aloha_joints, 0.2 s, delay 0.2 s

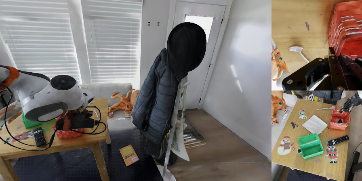R joints -7 -17 -10 -144 38 150 -60, 519 -116 75, 50 22 -84, -27 96 9, 4. Camera 15 -434 478, 92 2 -39, 3 -100 1
[-0.119, -0.289, -0.181, -2.520, 0.657, 2.614, -1.055, 0.04]

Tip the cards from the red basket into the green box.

[-0.128, -0.298, -0.175, -2.522, 0.648, 2.607, -1.045, 0.00]
